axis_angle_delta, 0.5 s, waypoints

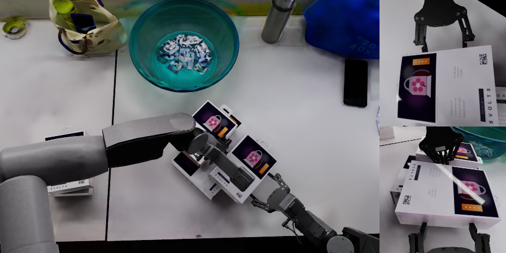R 286 -218 64, 68 58 -45, 70 -70 15, 70. L 379 -114 88, 7 -41 -91, -68 65 -35, 0. Camera 147 -9 1021, 32 -1 -95, -2 -100 0

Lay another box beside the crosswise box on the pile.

right position: 0.3 0.3 0.3; rotation: 0.65 -0.75 0.12 0.2; gripper: 7.0
left position: 0.6 0.8 2.6; rotation: 0.89 -0.28 0.35 0.5
